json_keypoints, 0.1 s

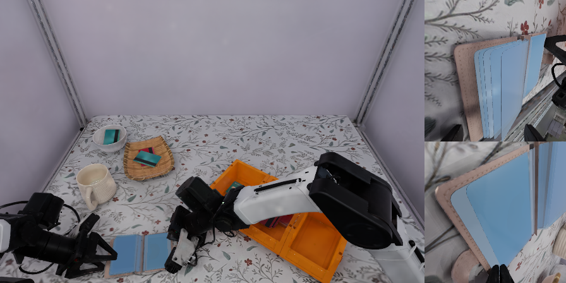R 213 128 15, 10 68 -72, 11 71 69, 0. L 133 274 32, 10 -72 -69, 12 -68 72, 56. Camera -165 -3 668, 76 3 -65, 3 -100 -2
{"right": {"points": [201.2, 45.7, 101.2, 212.3, 120.6, 7.6, 214.5, 134.9, 21.4]}, "left": {"points": [120.6, 360.1, 114.5, 137.4, 248.3, 59.1, 128.6, 300.1, 4.2]}}

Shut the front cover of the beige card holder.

{"right": {"points": [201.2, 44.0, 97.4, 212.1, 116.5, 1.8, 214.4, 131.4, 15.6]}, "left": {"points": [122.6, 356.0, 114.3, 139.5, 243.2, 60.7, 130.4, 294.9, 4.4]}}
